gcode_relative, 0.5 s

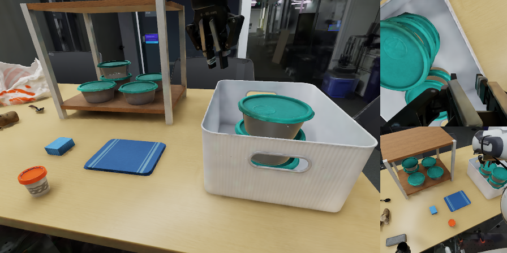R 597 -80 255, 14 -12 -98, 10 99 -11, 30. Camera 174 -316 338, 71 54 -46, 59 -80 -2

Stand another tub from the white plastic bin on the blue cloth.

G91 G1 X8.3 Y-43.9 Z-39.1 A3.8 B4.0 C-7.8 S29.6
